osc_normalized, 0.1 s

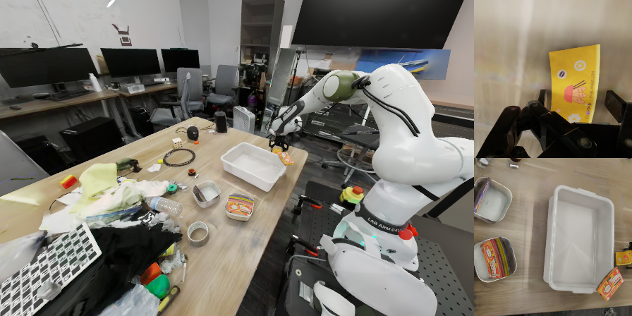R 464 -505 7, -1 0 -100, -99 -11 1, 74. Camera 276 507 657, 37 -72 -59, -87 -48 3

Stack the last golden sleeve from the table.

[0.000, 0.002, -0.002, 0.000, 0.000, 0.000, -0.78]
